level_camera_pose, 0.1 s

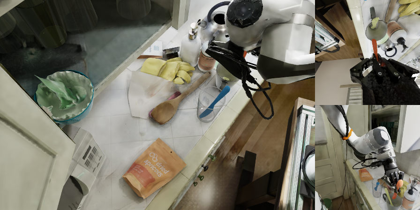R 289 661 539, 34 85 41, -69 -7 72, 13. Camera 870, 0 89 45, 100 0 0
R572665385534585541431493572013

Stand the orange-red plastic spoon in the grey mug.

R572666386535584541431493572000
